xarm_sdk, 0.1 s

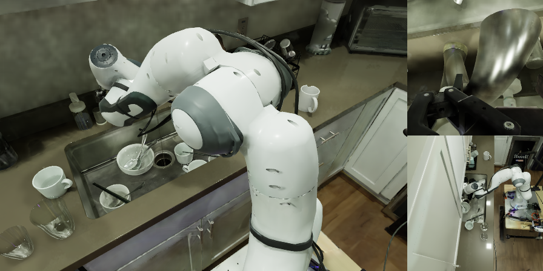R 741 107 158, 60 -14 -79, 22 97 0, 87. Camera -89 264 705, 61 -40 -69, -55 -83 0
arm.set_servo_cartesian([741.4, 107.2, 157.8, 179.9, 37.6, 167.0])
arm.set_gripper_position(847)

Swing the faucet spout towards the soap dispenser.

arm.set_servo_cartesian([744.0, 106.2, 163.3, 179.8, 38.1, 166.9])
